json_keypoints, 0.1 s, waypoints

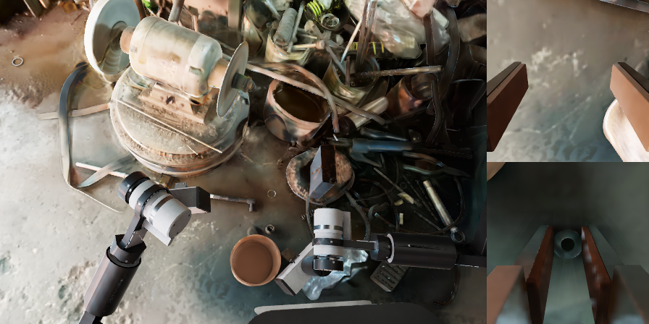R 282 18 13, 6 5 -100, 65 -76 0, 15. L 422 279 132, 9 -25 -97, 0 -97 25, 48. Camera 222 201 950, 37 -6 -93, -5 -100 5
{"right": {"points": [274.6, 11.4, 132.3, 271.1, 31.1, 12.7, 293.6, 4.5, 12.7]}, "left": {"points": [411.3, 308.5, 248.3, 421.8, 246.0, 140.9, 422.0, 312.2, 124.1]}}

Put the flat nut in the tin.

{"right": {"points": [274.5, 11.3, 133.0, 274.0, 27.7, 13.4, 290.8, 7.5, 13.4]}, "left": {"points": [411.3, 308.5, 248.3, 421.8, 246.7, 140.6, 422.1, 311.7, 124.2]}}
